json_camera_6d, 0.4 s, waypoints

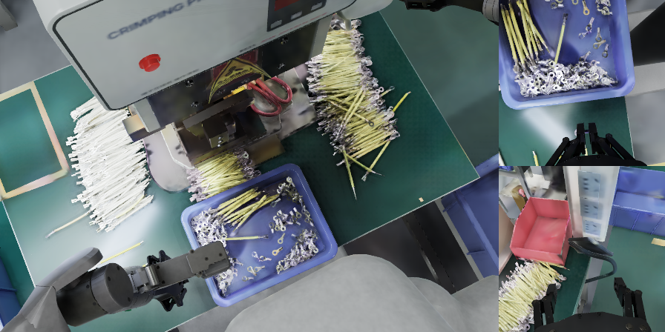R 275 -306 1009, -62 -41 67, 66 -73 17, 72. L -109 180 999, 33 9 94, 35 91 -21, 6. Camera 1061, 0 -22 -98
{"right": {"position": [0.275, -0.306, 1.009], "rotation": [-0.419, -0.544, -0.727, 0.659, -0.733, 0.169], "gripper": 0.072}, "left": {"position": [-0.109, 0.180, 0.999], "rotation": [0.878, -0.397, -0.268, 0.350, 0.914, -0.206], "gripper": 0.006}}

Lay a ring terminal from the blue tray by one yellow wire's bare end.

{"right": {"position": [0.275, -0.306, 1.009], "rotation": [-0.419, -0.544, -0.727, 0.659, -0.733, 0.169], "gripper": 0.072}, "left": {"position": [-0.124, 0.188, 1.019], "rotation": [0.875, -0.404, -0.265, 0.357, 0.910, -0.208], "gripper": 0.000}}
